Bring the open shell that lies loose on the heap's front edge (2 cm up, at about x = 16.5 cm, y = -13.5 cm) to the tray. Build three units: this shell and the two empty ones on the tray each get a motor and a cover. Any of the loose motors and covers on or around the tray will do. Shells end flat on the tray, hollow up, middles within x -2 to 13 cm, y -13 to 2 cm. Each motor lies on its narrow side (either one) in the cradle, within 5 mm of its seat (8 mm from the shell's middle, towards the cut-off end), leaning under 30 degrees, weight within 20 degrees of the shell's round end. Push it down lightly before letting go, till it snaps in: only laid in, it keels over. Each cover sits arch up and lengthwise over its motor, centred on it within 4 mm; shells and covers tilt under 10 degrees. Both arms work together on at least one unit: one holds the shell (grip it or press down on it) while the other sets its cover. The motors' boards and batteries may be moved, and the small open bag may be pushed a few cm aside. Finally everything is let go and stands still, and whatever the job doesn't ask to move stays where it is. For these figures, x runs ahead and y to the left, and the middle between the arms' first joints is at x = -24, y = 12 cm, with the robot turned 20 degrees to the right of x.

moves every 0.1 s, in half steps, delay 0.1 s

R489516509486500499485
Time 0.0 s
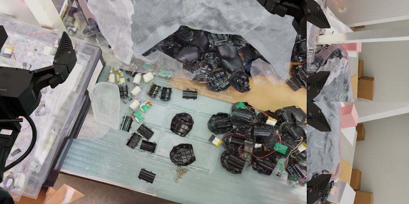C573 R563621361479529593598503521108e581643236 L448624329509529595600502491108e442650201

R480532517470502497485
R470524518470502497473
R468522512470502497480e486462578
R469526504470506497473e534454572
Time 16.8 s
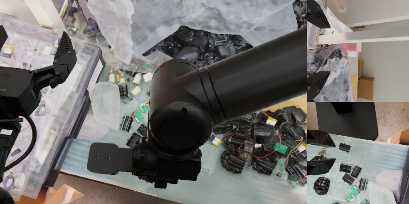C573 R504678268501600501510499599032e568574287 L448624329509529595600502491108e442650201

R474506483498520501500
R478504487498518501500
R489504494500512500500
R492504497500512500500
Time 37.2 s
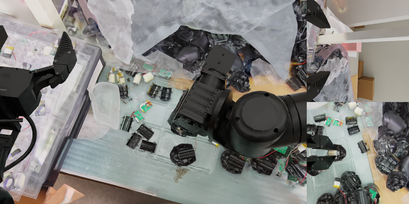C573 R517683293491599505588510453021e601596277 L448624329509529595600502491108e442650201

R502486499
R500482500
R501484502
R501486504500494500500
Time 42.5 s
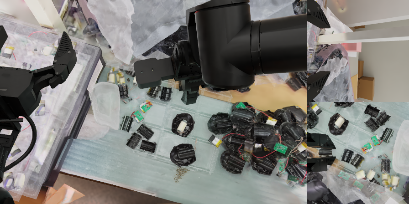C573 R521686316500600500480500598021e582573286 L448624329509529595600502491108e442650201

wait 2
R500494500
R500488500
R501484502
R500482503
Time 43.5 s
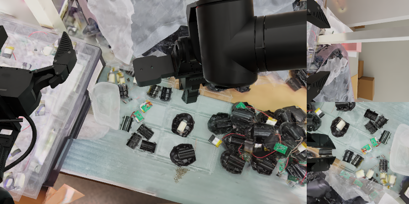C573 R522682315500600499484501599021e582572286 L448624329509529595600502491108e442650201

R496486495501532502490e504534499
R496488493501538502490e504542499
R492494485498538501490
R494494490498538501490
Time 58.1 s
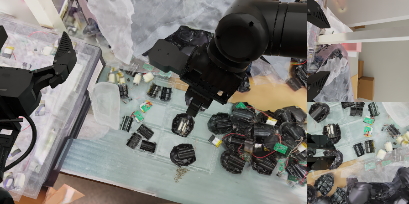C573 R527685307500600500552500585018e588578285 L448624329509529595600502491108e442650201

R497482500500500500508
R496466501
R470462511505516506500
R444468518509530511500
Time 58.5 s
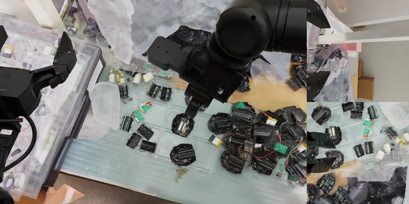C573 R524680307498600501557500582025e588577285 L448624329509529595600502491108e442650201

R462484512505520506500
R458494510505518506500
R442496516508530509500
R437498513509534511500
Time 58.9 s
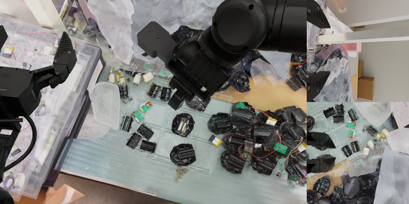C573 R516678310494600507569499572025e587577285 L448624329509529595600502491108e442650201

R441498512511534509500
R447498506511532509500e495540497
R449498505511532509500e493544495
R453500504511534509500
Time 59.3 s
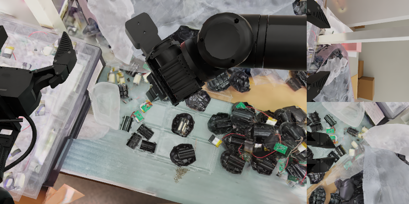C573 R504677315491598519587499549025e584584285 L448624329509529595600502491108e442650201

R456500501509534508500
R462502502511532506500
R466502506512532505500
R470502505512532505500
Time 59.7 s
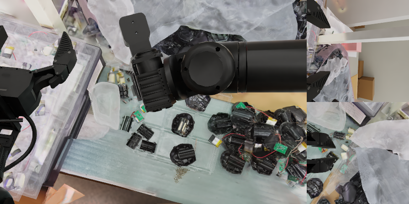C573 R497677317492595530596499528025e581590284 L448624329509529595600502491108e442650201

R470502505512534505500
R476504506513534502500
R478504506511530501500
R489504502506518500500
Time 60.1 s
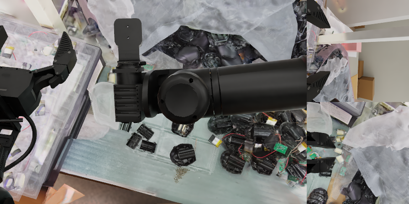C573 R492677320499591541600500503025e573597283 L448624329509529595600502491108e442650201

R493504504506518500500
R495504510510524499500
R491506502507520499500
R494506505509524498500e454500496
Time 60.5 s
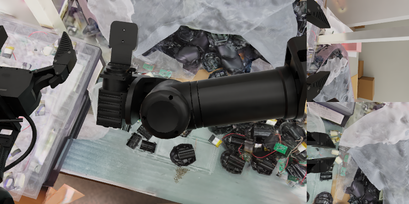C573 R490677321506588546599500486025e565600281 L448624329509529595600502491108e442650201

R496504511512530495500e442500492
R495502507507518496500
R497502503503506500500
R504502502
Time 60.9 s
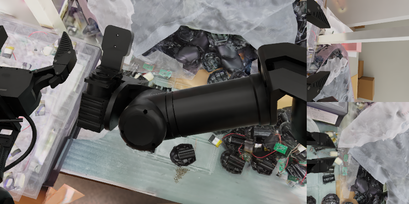C573 R489678323514586550596501472025e558601280 L448624329509529595600502491108e442650201

hold
hold
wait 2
R504512507499508498500
R508522515499516498500
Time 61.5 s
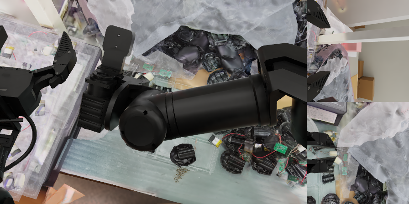C573 R490679324516586549595500470025e558603279 L448624329509529595600502491108e442650201

R506522513499510498500
R504526502
R500512506
R498508504
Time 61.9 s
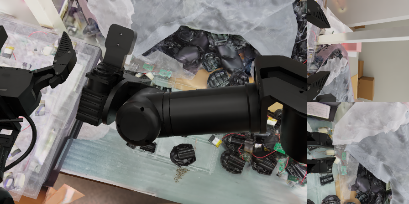C573 R491682326519586548594499466025e557607277 L448624329509529595600502491108e442650201

R498504501501500502474
R499502498500500500474
R500500500498500501483
R501500502500500500486
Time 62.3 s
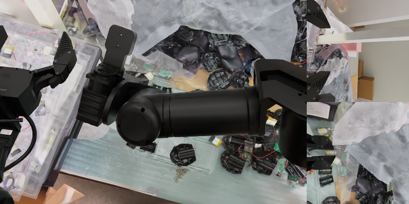C573 R490683326518586548594499466015e557609276 L448624329509529595600502491108e442650201

R501500502500500500486
R501500502500500500486
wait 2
R498482491
R494466481e501474513
R502460466501486502490e530460525
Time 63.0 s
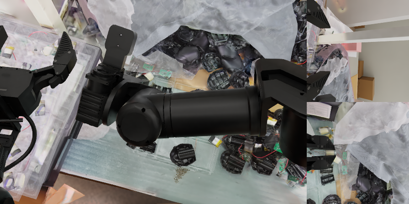C573 R490680323518586547594499465015e559607277 L448624329509529595600502491108e442650201

R517460453503470500490
R524476463502478499490
R540490476500478500490
R558498481500472500490
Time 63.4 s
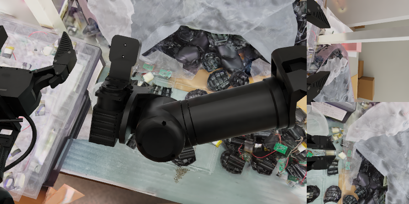C573 R494675316508586550599500483015e569601281 L448624329509529595600502491108e442650201

R562500488500478497490e574462512
R558498487500476500490e575452509
R564496491501466502490
R551500498500480497490
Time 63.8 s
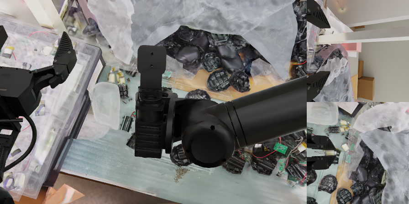C573 R506676313497586551600501505015e585594282 L448624329509529595600502491108e442650201

R544498496500480497490
R545496490500468500490
R563498496502466499490
R555498497502466499490
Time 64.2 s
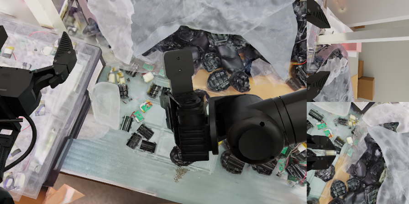C573 R514676311489586549598500522015e599588280 L448624329509529595600502491108e442650201

R551498495502466499490
R546496497502466499490
R541496498500466500490
R538496501500466500490
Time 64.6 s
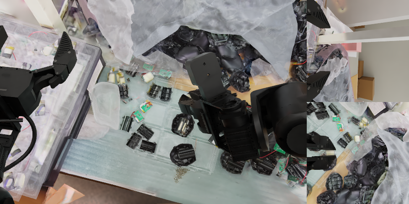C573 R523676309474586544587501550015e614580273 L448624329509529595600502491108e442650201

R535498501502466499490
R530498501502468499490
R521498503502482499490
R518496505502484499490
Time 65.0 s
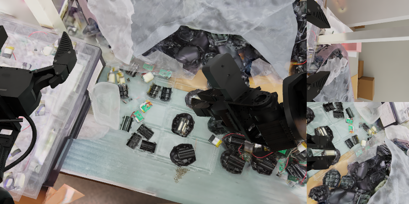C573 R528676309466586538575500567015e621575269 L448624329509529595600502491108e442650201

R516498500500478500490
R520498504502478499490e521496482
R518500503502476499490
R515498502500474500490
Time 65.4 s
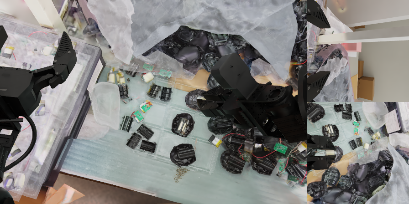C573 R531676308459586530560500580015e625573265 L448624329509529595600502491108e442650201

R514498504500480500490
R509498508502492499490
R504500505
hold
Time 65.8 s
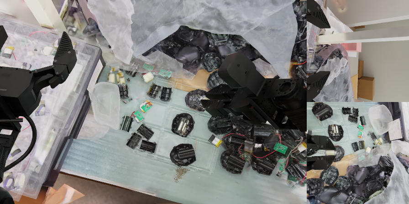C573 R533675308457586527553500585015e626572264 L448624329509529595600502491108e442650201

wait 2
R495504504
R492506507
R491508505501500502490
R490508506
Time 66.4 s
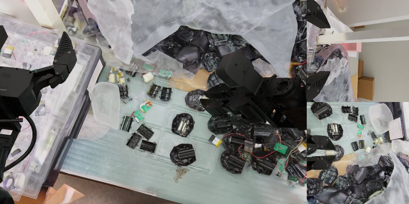C573 R532676309457586527553500585015e625572265 L448624329509529595600502491108e442650201

R490508506
R490508506
R493508504
R496510501
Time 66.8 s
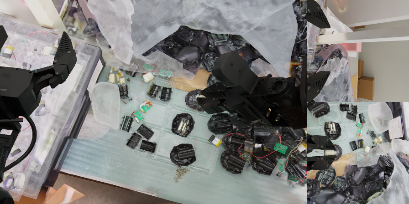C573 R531678310457586527553500585015e624573266 L448624329509529595600502491108e442650201

R497512503
R498512501
R499510498
R497508497
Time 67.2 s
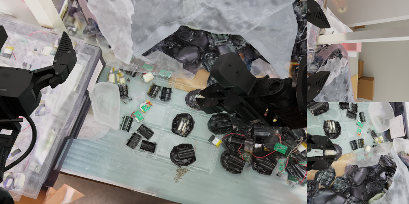C573 R531680311457586527553500585015e623574267 L448624329509529595600502491108e442650201

R499508498
R499508498
R500510497
R500508497
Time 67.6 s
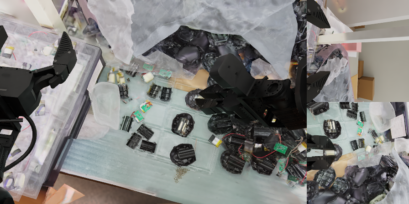C573 R530682311457586527553500585015e623575267 L448624329509529595600502491108e442650201

R499508498
R499508498
R500500500
R500500500
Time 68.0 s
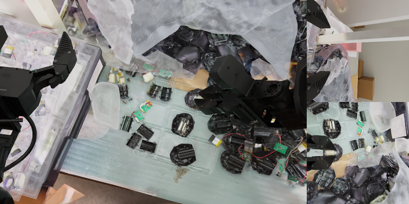C573 R530682311456586528553499585015e622575267 L448624329509529595600502491108e442650201

hold
hold
hold
R500500500500500500514
R500500500500500500507
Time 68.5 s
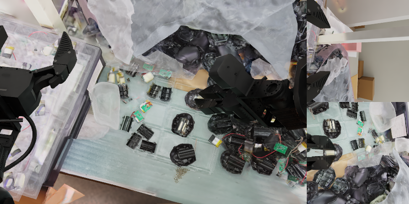C573 R530682311457586527553500585016e623575267 L448624329509529595600502491108e442650201

R503484492500502500505
R507468486500504500500
R476472481497516497500
R446484478496524493500
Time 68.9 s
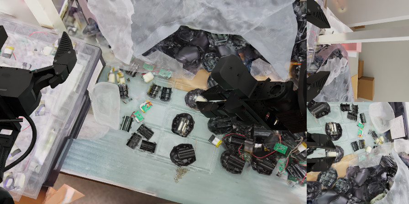C573 R531679309459587529557500582021e622574267 L448624329509529595600502491108e442650201

R435492469495516494500
R437500470493518495506
R432504474492526494506e434536540
R442504479493520495505e444536530
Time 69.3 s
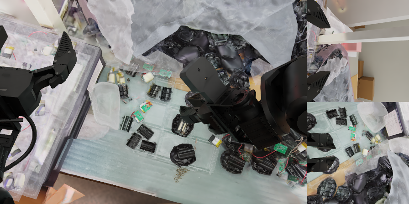C573 R518678304472591531572499569025e610577276 L448624329509529595600502491108e442650201

R441502478492522497505
R438504478491530492500
R431504473489530494500
R436504476488532495500
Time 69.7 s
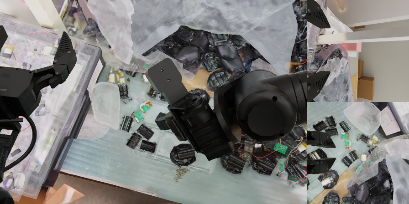C573 R507679299483594530585499553029e595583282 L448624329509529595600502491108e442650201

R444504482488534495500
R447502485487534498500e436540506
R454502490487534498500e445536501
R457502493486534496500
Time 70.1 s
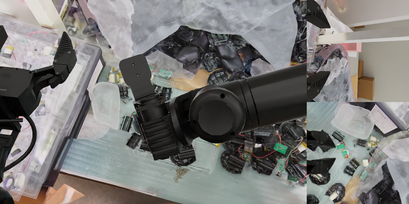C573 R497679296493597524595500530029e582590284 L448624329509529595600502491108e442650201

R459502496486534499500
R463500498486534499500
R470502499486534499500
R472500501487532501500
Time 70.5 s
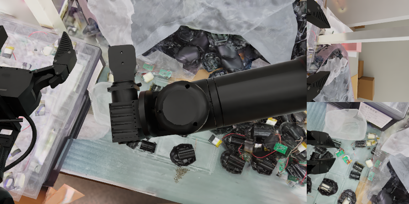C573 R490680296499599514600500506029e572594284 L448624329509529595600502491108e442650201

R484500500492522499500e477494501
R486500499493518501500e481488503
R488498505493522501500
R488500505493522501500
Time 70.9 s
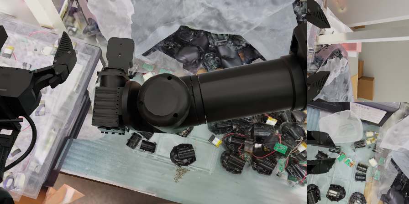C573 R487680296501600508600500491029e567595284 L448624329509529595600502491108e442650201

R486500502491524502500
R484500500487528503500
R489500502490522504500
R494500502496510501500
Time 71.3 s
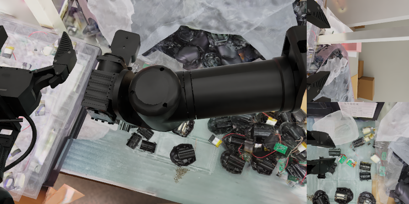C573 R484680297499600501596501472029e565597283 L448624329509529595600502491108e442650201

hold
hold
hold
hold
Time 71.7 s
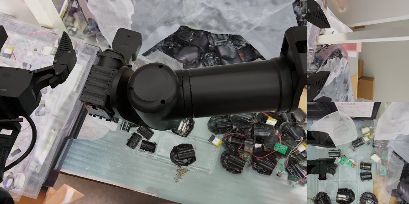C573 R484680296500600500596500472029e564597282 L448624329509529595600502491108e442650201

R503516500502494499500
R504532502502486499500
R503534500499490498500
R503526500 Le478496496
R500516500 Le471494494
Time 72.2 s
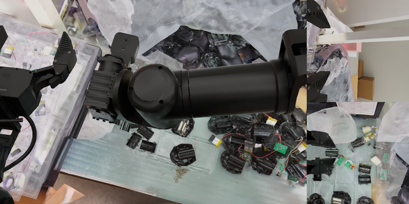C573 R484685297500600500597500477029e563598282 L449623329509529595599501490108e442650201

R500512500 L492504499
R500506500502500499470
R500504500500500500470
R500502500500500500480
